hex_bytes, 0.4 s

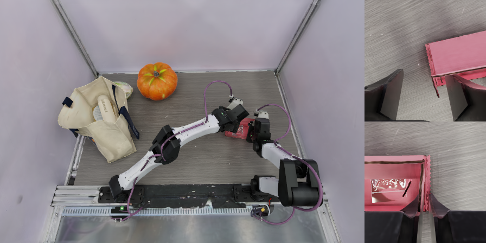R 336 931 458, 13 68 72, 98 0 -18, 8. L 206 898 500, 22 76 61, 93 3 -38, 65. Camera 962, -2 87 50, 100 2 0

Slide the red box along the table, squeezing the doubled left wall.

800800800800800800EEE7B282186E84E7CE81242D
